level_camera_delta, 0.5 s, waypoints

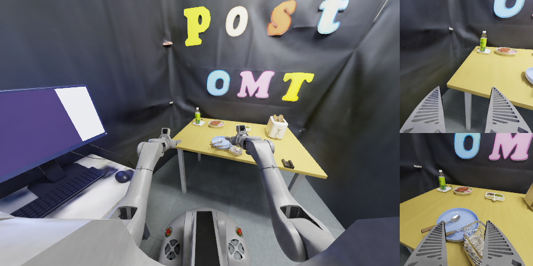R 246 430 762, -1 40 92, 100 -3 2, 99. L -211 456 756, -1 44 90, 100 2 0, 119. Base. Camera 588, 0 46 89, 100 0 0

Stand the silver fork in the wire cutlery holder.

R462517471515464444443 B500500500
